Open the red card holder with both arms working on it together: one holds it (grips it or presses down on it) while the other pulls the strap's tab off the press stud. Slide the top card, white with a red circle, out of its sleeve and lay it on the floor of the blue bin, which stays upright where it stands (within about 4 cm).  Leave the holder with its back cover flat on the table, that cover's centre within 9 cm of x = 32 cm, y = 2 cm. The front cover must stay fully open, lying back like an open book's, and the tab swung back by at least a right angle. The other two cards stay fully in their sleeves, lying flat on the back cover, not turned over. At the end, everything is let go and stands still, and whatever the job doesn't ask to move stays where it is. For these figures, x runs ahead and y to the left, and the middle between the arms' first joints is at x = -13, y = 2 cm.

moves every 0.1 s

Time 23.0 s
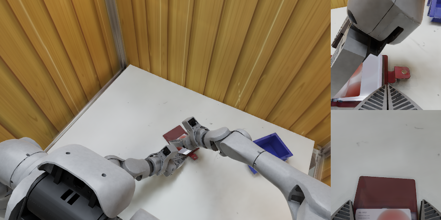C555 R511741378462579549577498564098e579644266 L519742353563564544558500418000e385684296

R497506496499500500495
R497504496499500500495
R497504496499500500495
R497504496499500501495
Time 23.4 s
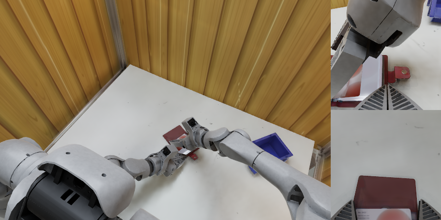C555 R511741378462579549577498563091e579644266 L519742353563564544558500418000e385684296

R497504496499500501495
R497503497499500501495
R498501498500500501495
R499500499500500500495
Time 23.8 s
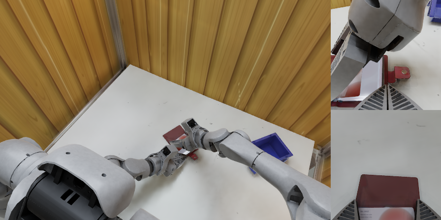C555 R510742377461579548577499563084e579645266 L519742353563564544558500418000e385684296

R500500499500500500495
R500500500500500500495
R500500500500500500495
R500500500500500500495
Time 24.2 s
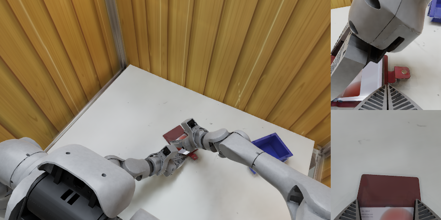C555 R510742377461579548577499563080e579645266 L519742353563564544558500418000e385684296

R500500500500500500495
R500500500500500500508
hold
hold
